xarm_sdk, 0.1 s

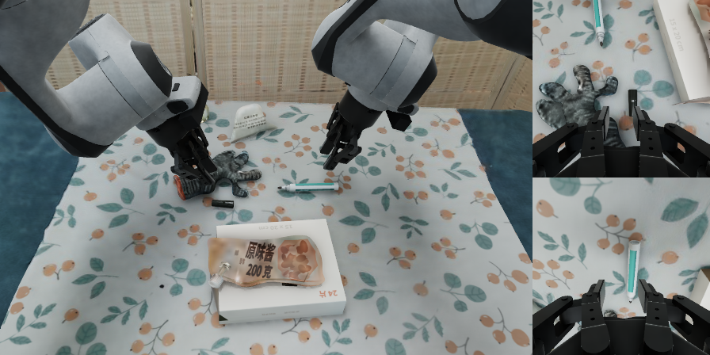R 606 -157 84, 2 32 -95, -100 -5 -4, 38. L 556 85 82, -1 -48 -88, -100 9 -4, 28. Camera -57 3 679, 71 -4 -71, -2 -100 4
right.set_servo_cartesian([605.6, -156.7, 84.3, -177.9, 18.8, -86.4])
right.set_gripper_position(380)
left.set_servo_cartesian([556.0, 85.3, 82.0, -177.3, -28.6, -96.2])
left.set_gripper_position(281)

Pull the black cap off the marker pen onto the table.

right.set_servo_cartesian([590.3, -175.3, 121.8, -180.1, 17.7, -87.4])
left.set_servo_cartesian([538.3, 110.9, 116.3, -180.1, -27.9, -94.8])
left.set_gripper_position(280)
